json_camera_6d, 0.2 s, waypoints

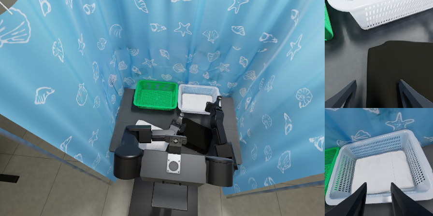R 350 -32 1245, -5 -45 89, 95 26 19, 36. L 135 123 1307, 30 -11 95, 89 39 -23, 63. Camera 1257, 2 -51 -86
{"right": {"position": [0.350, -0.032, 1.245], "rotation": [0.320, -0.852, -0.414, 0.946, 0.263, 0.191], "gripper": 0.036}, "left": {"position": [0.135, 0.123, 1.307], "rotation": [0.345, -0.913, -0.217, 0.890, 0.392, -0.233], "gripper": 0.063}}

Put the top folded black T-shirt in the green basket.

{"right": {"position": [0.350, -0.031, 1.245], "rotation": [0.320, -0.852, -0.414, 0.946, 0.262, 0.191], "gripper": 0.036}, "left": {"position": [0.131, 0.123, 1.317], "rotation": [0.338, -0.918, -0.207, 0.897, 0.381, -0.226], "gripper": 0.063}}
